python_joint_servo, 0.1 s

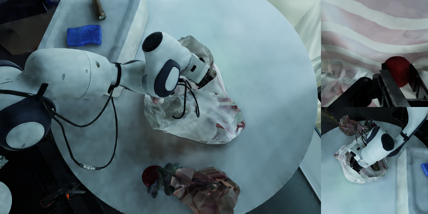R joints 15 64 -22 -74 -27 162 61, 841 -46 29, 49 -38 -79, 49 86 -12, 32. Camera 486 -264 1014, 15 24 -96, 85 -53 0
arm.servo_j([0.256, 1.123, -0.378, -1.297, -0.469, 2.834, 1.065])
arm.gripper.move(0.032)

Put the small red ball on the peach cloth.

arm.servo_j([0.279, 1.086, -0.389, -1.354, -0.478, 2.847, 1.080])
arm.gripper.move(0.000)
